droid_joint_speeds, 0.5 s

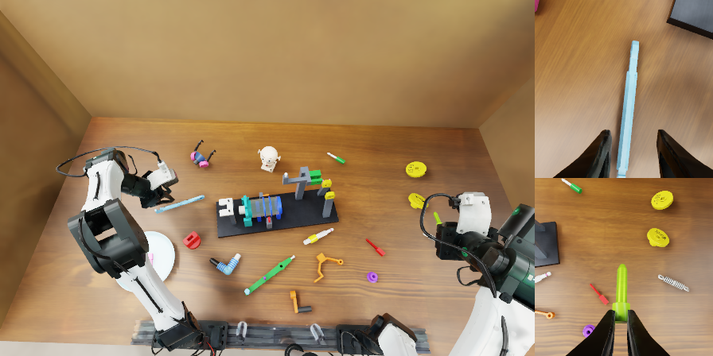R joints -36 60 80 -75 -17 -29, 220 -343 308, 61 -7 -79, -4 -100 5, 11. L joints 30 125 101 -72 30 93, 389 369 87, 17 -48 -86, -88 -47 9, 33. Camera 12 40 895, 49 1 -87, 3 -100 0

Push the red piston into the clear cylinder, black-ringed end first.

[0.00, 0.00, 0.00, 0.00, 0.00, 0.00, 1.00, 0.03, -0.03, -0.13, 0.10, 0.00, 0.15, 0.65]
